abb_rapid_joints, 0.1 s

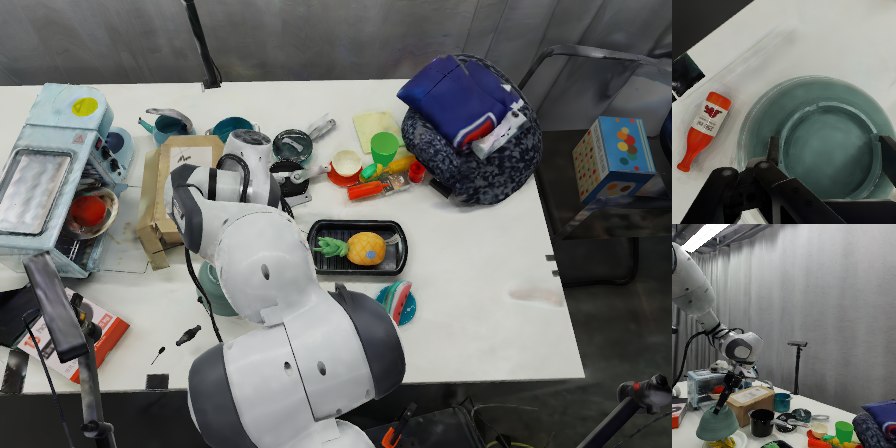R joints 21 23 -1 -109 25 116 44, 494 272 158, -36 28 -89, 62 79 0, 73. Camera 105 34 1136, 45 0 -89, 0 -100 0
MoveAbsJ [20.6,23.5,-0.8,-109.1,24.7,116.2,43.7], vmax, fine, tool0;
g_MoveTo 73.0;

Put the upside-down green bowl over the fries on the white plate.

MoveAbsJ [19.4,24.5,-1.1,-108.2,24.5,115.7,42.2], vmax, fine, tool0;
g_MoveTo 32.9;
